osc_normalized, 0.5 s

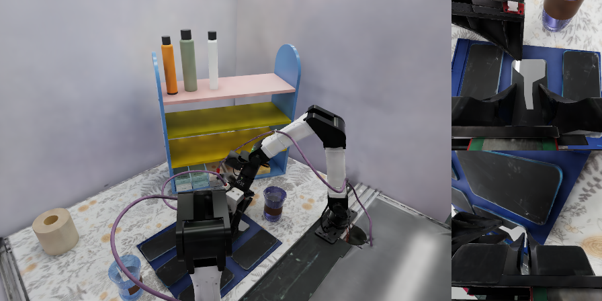R 271 -68 24, 8 50 -86, 8 -86 -50, 4. L 241 -3 30, 6 -84 -54, -100 -8 0, 41. Camera -201 457 750, 60 -59 -54, -70 -71 0

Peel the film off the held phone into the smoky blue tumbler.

[-0.003, 0.023, 0.153, 0.000, 0.000, 0.000, 1.00, 0.000, 0.000, 0.000, 0.000, 0.000, 0.000, 0.08]
